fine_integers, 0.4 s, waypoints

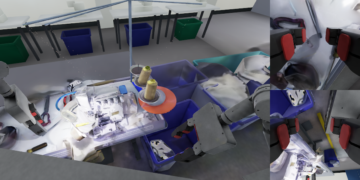R 432 -180 86, -2 37 -93, -100 -4 1, 106. L 447 624 55, -1 0 -100, -74 -68 1, 71. Base. Head 8 45. Camera 134 7 774, 70 9 -71, 14 -99 1
43247,-18036,8588,-20622,19751,4077,10592,44747,62377,5517,28705,-12629,-92,7109,0,0,0,1411,7842

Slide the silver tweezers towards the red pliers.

43247,-18033,8591,-20614,19745,4078,10571,45651,61383,4280,28688,-12681,-53,0,0,0,-1,1395,7842
